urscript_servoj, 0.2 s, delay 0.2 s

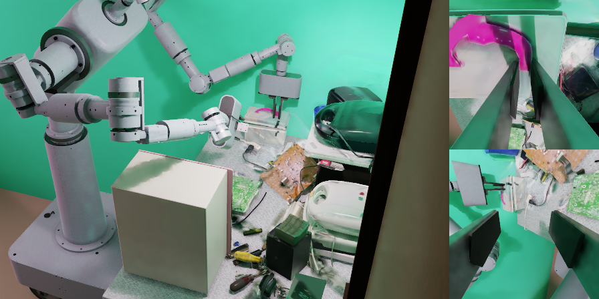R joints -114 -74 151 -95 148 23 40, 458 41 265, 0 77 -64, 0 -64 -77, 60. L joints -2 104 61 78 -150 116 -72, 501 393 120, -2 -6 -100, 99 11 -2, 13. Camera 944 -1404 1293, -28 76 -59, 94 35 0
servoj([-1.9963, -1.2987, 2.6437, -1.6607, 2.5810, 0.4047, 0.7043]) # right
rq_move(81) # right
servoj([-0.0353, 1.8204, 1.0730, 1.3677, -2.6227, 2.0290, -1.2488]) # left
rq_move(217) # left

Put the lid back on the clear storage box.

servoj([-1.9988, -1.2962, 2.6467, -1.6534, 2.5841, 0.4122, 0.6996]) # right
servoj([-0.0194, 1.8360, 1.0773, 1.3935, -2.6282, 2.0139, -1.2502]) # left
rq_move(234) # left
